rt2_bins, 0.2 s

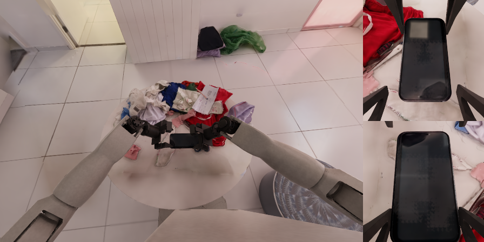R 435 7 126, 0 64 -77, 100 0 -1, 83. L 438 127 150, 0 -70 -71, -100 0 0, 89. Base. Head 0 62. Camera 162 60 845, 47 2 -88, 0 -100 -2

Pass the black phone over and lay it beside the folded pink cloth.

0 128 128 128 128 128 128 134 125 123 122 128 129 125 2 128 128 128 128 128
